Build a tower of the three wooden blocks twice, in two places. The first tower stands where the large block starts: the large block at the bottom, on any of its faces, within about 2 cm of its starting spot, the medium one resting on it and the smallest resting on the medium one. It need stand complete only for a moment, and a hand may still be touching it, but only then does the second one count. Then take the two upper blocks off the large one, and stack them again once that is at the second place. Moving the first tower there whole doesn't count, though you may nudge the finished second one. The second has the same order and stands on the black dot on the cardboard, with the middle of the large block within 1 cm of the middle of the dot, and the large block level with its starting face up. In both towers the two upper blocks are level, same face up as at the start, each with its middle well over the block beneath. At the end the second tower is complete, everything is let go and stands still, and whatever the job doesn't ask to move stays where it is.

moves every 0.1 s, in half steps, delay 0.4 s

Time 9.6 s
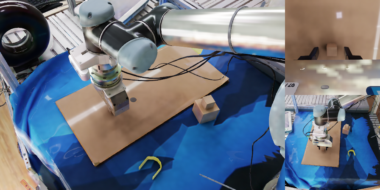C553 R473667368499600500555500416044

R500502500500500500482
hold
hold
hold
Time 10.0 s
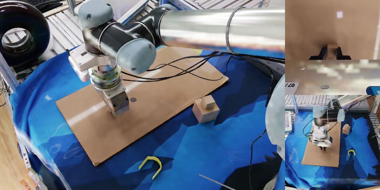C553 R473668368500600500555500416019

hold
R508478499
R517454499
R562426498500504500490
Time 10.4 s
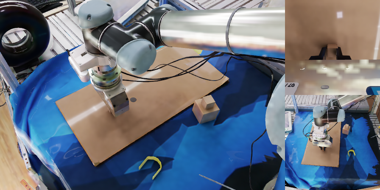C553 R473668368500600500555500416019

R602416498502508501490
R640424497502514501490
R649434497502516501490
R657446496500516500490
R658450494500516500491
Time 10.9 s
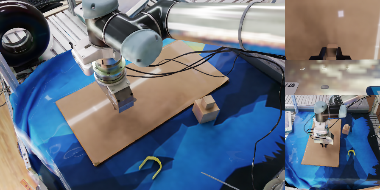C553 R480660367501600499553499415019

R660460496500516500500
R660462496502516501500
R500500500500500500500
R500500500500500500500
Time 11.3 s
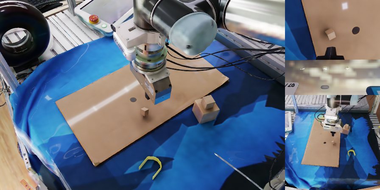C553 R507649366500600500545499411000

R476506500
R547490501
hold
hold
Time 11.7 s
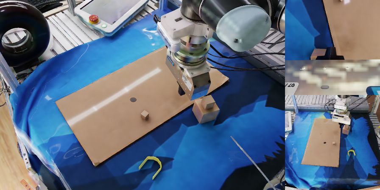C553 R524645366500600500540499408000

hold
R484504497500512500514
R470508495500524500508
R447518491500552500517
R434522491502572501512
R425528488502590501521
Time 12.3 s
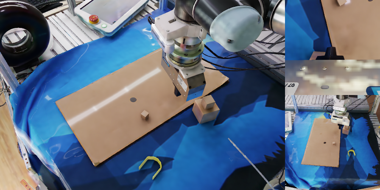C553 R525645366501600499539499408001

R425528488502594501515
R428534488500592500520
R428540488500590500514
R448540492500568500507
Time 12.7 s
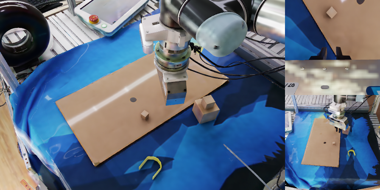C553 R516648364500600499505499400022

R466536497502548501500
R487520499500520500500
R494510498500508500500
hold
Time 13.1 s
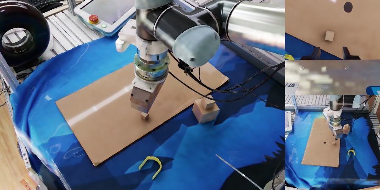C553 R504655362500600499451500413045

hold
hold
hold
R503502497506500508500
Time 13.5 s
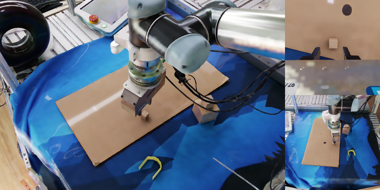C553 R501658362500600500438500421045

R507504495512500513500
R509510492523500531500
R509514492531500540500
R508524494539500553500
R505528497544500554500
R499532502542500555500
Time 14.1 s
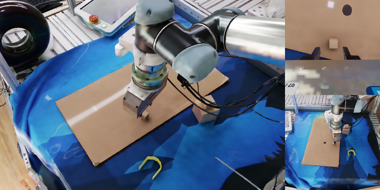C553 R501659361494600505438500421045

R493530505540500551500
R491524508528500538500
R492518506522500527500
R495508506509500514500
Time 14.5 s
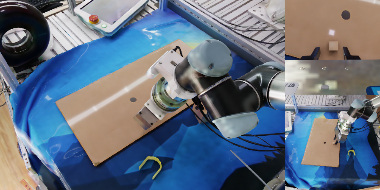C553 R502663360464589528438500421045

R497508503503500505500
R499502502500500500460
R499502502500500500460
R500500500500500500468
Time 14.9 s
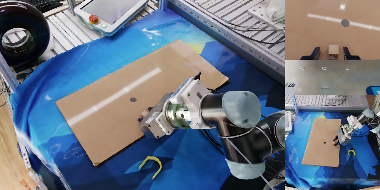C553 R501667361445571543438500421045

R500502500500500500482
R500502500500500500482
R500502500500500500482
hold
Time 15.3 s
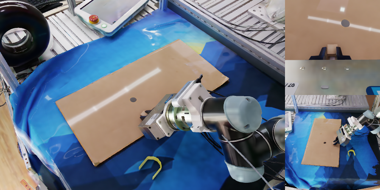C553 R501667362444570544438500421019

hold
hold
hold
R500496500
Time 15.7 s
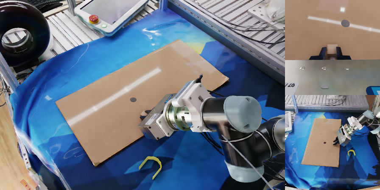C553 R501667362444570544438500421019

R500490500
R500488500495500493490
R500486503492500488490
R499488504481498473490
R499490502473500464490
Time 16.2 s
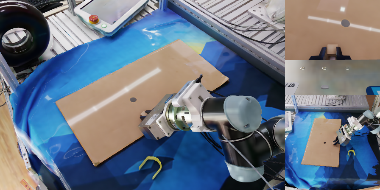C553 R501667361444571543438500421019

R497488503461500450490
R499492502456500444490
R497492503450500435490
R498498499448500431490
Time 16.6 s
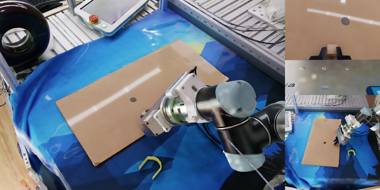C553 R501666361452580537439500421019

R499500502445500429490
R499502502445498429490
R497506503447500433490
R496508502452500437490
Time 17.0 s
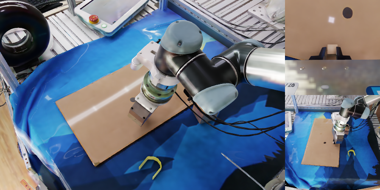C553 R501665361486598510438500421019

R497510503459500446490
R497510503463500452490
R499512502474500466490
R497514503481500476490
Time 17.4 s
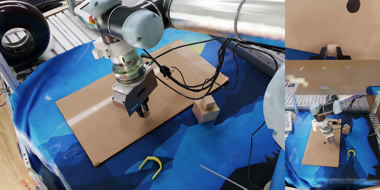C553 R501665361530592476439500421019

R497512500492498491490
R497512503
R496508502502500501528
R497506503502500501528
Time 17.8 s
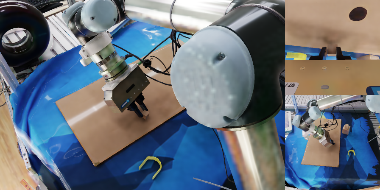C553 R501666361553573458438500421019

R499504502500500500522
R499502502500500500505
hold
R497504503
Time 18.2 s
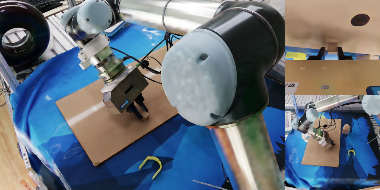C553 R501667361556571456439500421033

R497504503
R496500502506500508500
R495496503511500515500
R495486503523500531500
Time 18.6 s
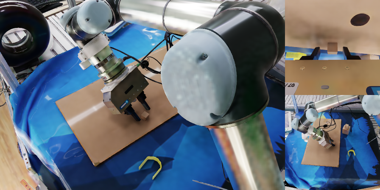C553 R501667361556571456439500421046

R492478506533500542500
R495470503542500552500
R496466502542500555500
R504466498541500554500
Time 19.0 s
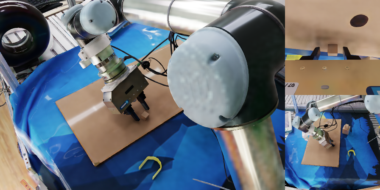C553 R500668362551576460439500421046

R505466497540500551500
R508476494530500539500
R508482494522500530500
R505492497509500514500
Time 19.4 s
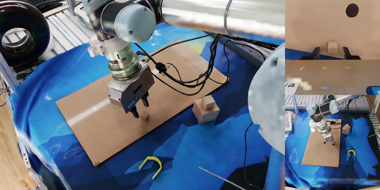C553 R500663362524595481439500421046

R503496497505500504500
hold
hold
hold
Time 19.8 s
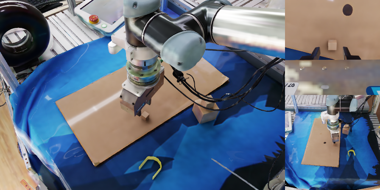C553 R501659362501600499439500421046

hold
R500518497
R502536494
R502550494
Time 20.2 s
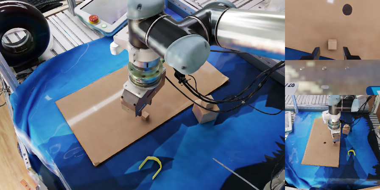C553 R501658361500600500439500421046

R501548496
R500536497
R501526498
R501514498500502500460
R501508498500502500460
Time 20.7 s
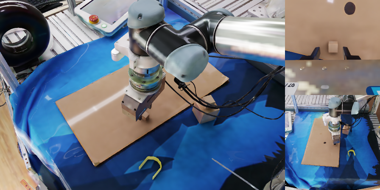C553 R501664361500600500439500421046

R501502498500500500468
R500502500500500500482
R500502500500500500482
R500502500500500500482
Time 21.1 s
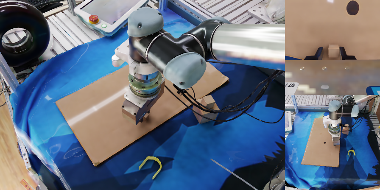C553 R501668361500600500439500421026

R507484501
R513466501500494500490
R541438504500478500490
R563426507502462501490
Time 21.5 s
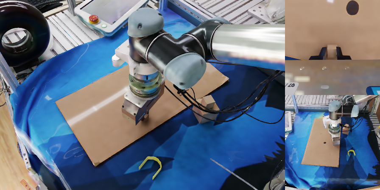C553 R501668361500600500438500421019

R586424511502448501490
R591434508500442500490
R598444509500438500490
R600448507500436500490
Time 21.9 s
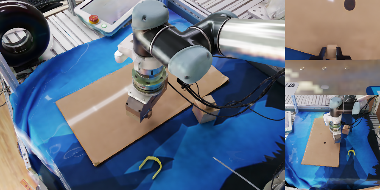C553 R505662361500600500445500416019

R601454508500436500490
R603458510500436500490
R606466510500440500490
R607470508499446502490
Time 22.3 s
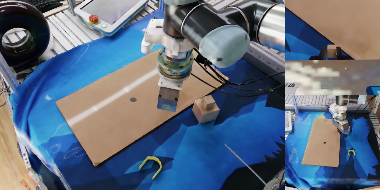C553 R522650363500600500479500402019

R583488505500462500490
R560502504500474500490
R526510501500488500490
R511502502
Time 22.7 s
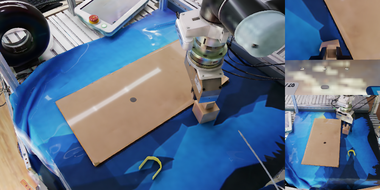C553 R541643364500600500518500402019

R500500500
hold
hold
R499514502
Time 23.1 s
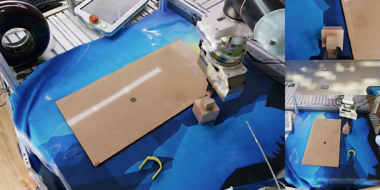C553 R551643365500600500533500406019

R499530502
R500534500
R500526500
R500512500500500500516
R500508500500500500516
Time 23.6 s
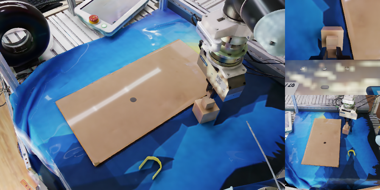C553 R551644365500600500533500406019

R500502500500500500513
hold
hold
hold
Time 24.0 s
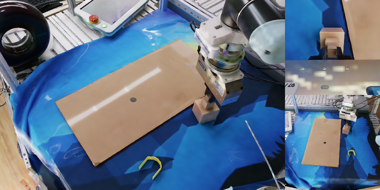C553 R551648365500600500533500406026

R500500500500500500466
R500500500500500500466
R500500500500500500480
R500500500500500500482
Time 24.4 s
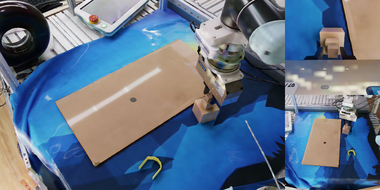C553 R551648365500600500533500406034

R500500500500500500482
R500500500500500500482
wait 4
R494482500
R490462502
R455462506
R427476511
R391518516
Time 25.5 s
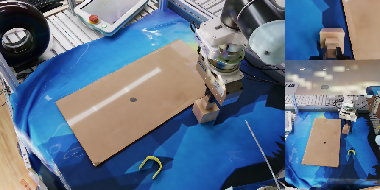C553 R551648365500600500533500406019

R379544520
R375576519
R384584518
R405584515
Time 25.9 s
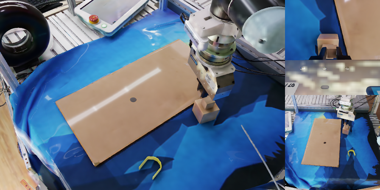C553 R542643366500600500533500406019

R423576513
R457556507
R475546505
R494530500
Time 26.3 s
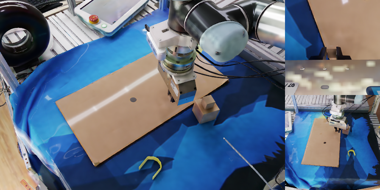C553 R520656370500600500533500406019

R498524499
R501510498500500500524
R500506500500500500524
R500502500500500500519
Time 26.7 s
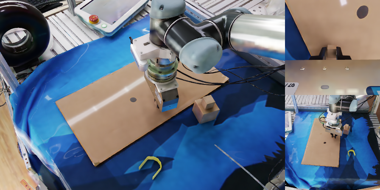C553 R512666371500600500533500406019

hold
hold
hold
R501478498
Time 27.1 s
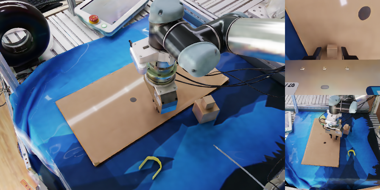C553 R512668371500600500533500406040

R503456500
R535416496500500500505
R568398492500500500505
R609396484500500500510
R625412481502500501508
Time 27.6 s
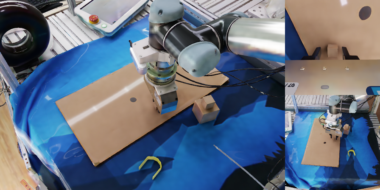C553 R512667371500600500533500406042

R640434479502500501511
R640448479500500500507
R609478484
R577500487
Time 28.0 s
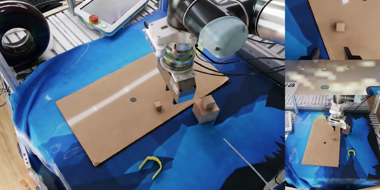C553 R525650369500600499533499406051

R535510493
R515504497
hold
hold
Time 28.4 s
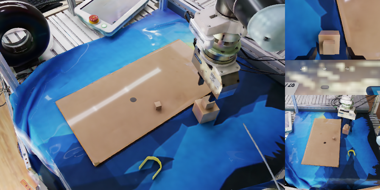C553 R548642366500600500533500406059

R500520500
R500540500
R500554500
R500550500
R500538500
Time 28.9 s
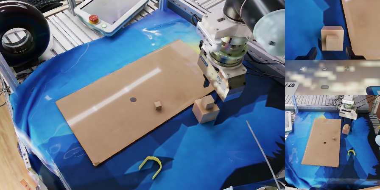C553 R551644365500600500533500406059

R500526500
R500512500500500500460
R500506500500500500460
R500500500500500500460
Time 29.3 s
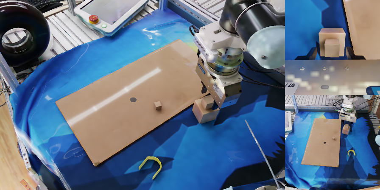C553 R551652365500600500533500406059

R500500500500500500472
R500500500500500500472
R500500500500500500472
R496482502
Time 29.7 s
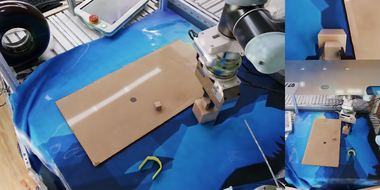C553 R551655365500600500533500406029

R493462502
R453448520
R418452537
R391502549
R394548546
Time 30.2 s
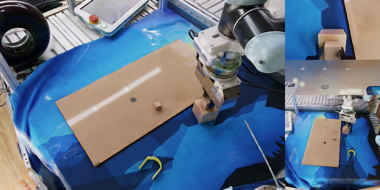C553 R551653365500600499533499406029

R424588532
R453590520
R486574507
R493556502
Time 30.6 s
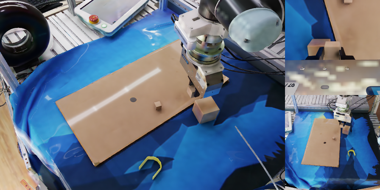C553 R537649371500600500533500406029

R500532500
R500524500
R500510500500500500524
R500506500500500500524
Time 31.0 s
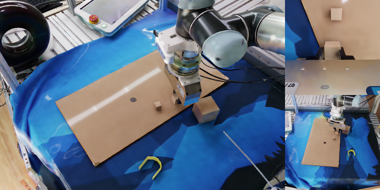C553 R529663375500600500533500406029

R500502500500500500519
hold
hold
hold
